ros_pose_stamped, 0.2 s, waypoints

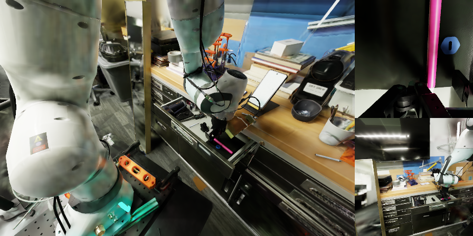R 459 -135 -109, 1 9 -100, -96 27 1, 35. Camera -12 -297 429, 59 48 -65, 62 -79 -3
pose: {position: {x: 0.4587, y: -0.1351, z: -0.1091}, orientation: {x: -0.602, y: 0.797, z: 0.030, w: 0.032}}
gripper: {position: 0.0345}

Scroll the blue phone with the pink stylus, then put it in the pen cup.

pose: {position: {x: 0.4663, y: -0.1372, z: -0.1210}, orientation: {x: -0.606, y: 0.794, z: 0.030, w: 0.034}}
gripper: {position: 0.0350}
